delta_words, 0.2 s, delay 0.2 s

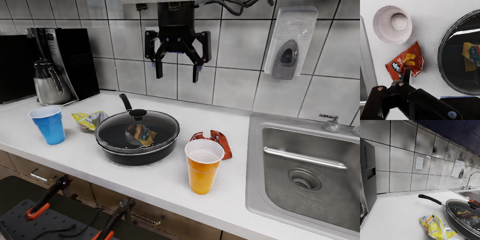R -6 110 412, 1 100 1, -92 1 38, 87. Camera 370, 1 46 89, 100 -1 0

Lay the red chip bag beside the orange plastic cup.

R left 8 up 1 near 4 ccw 2 tipleft 1
